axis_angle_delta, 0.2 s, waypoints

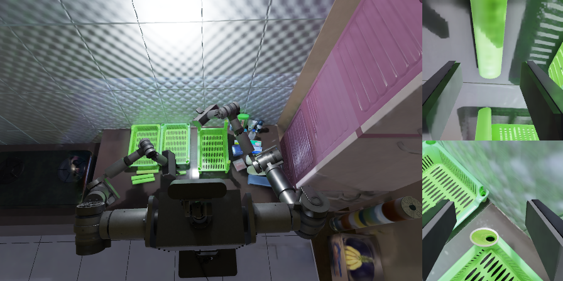R 652 17 233, 46 43 -77, 70 -71 2, 42. L 379 153 57, 3 -34 -94, 100 7 1, 34. Camera -132 -33 1419, 46 -2 -89, -4 -100 0

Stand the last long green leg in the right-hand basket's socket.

right position: 0.0 0.0 0.0; gripper: 4.2
left position: -0.1 -0.7 -1.2; rotation: 0.09 0.95 -0.31 0.4; gripper: 3.2
